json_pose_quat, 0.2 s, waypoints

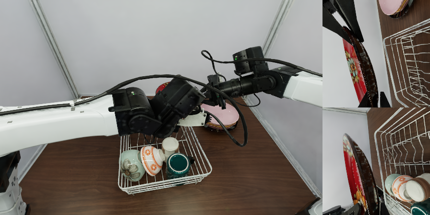R 332 -116 282, 25 85 -47, -9 -46 -88, 8. L 282 -38 282, 86 -23 -45, -42 16 -89, 12. Camera -87 5 582, 77 0 -63, 0 -100 0
{"right": {"position": [0.332, -0.116, 0.282], "rotation": [0.509, -0.850, 0.105, -0.085], "gripper": 0.008}, "left": {"position": [0.282, -0.038, 0.282], "rotation": [0.328, -0.503, 0.688, -0.407], "gripper": 0.012}}

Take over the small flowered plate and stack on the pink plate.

{"right": {"position": [0.331, -0.116, 0.290], "rotation": [0.517, -0.846, 0.097, -0.091], "gripper": 0.000}, "left": {"position": [0.275, -0.036, 0.284], "rotation": [0.331, -0.502, 0.690, -0.404], "gripper": 0.053}}
